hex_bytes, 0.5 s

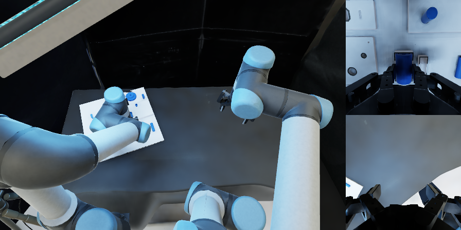R 226 668 434, -1 100 1, 80 1 -61, 85. L -233 932 514, 0 100 -1, 94 0 35, 30. Camera 982, 0 84 55, 100 0 0

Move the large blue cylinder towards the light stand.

8008008008008008000017F3805828800800800FFD
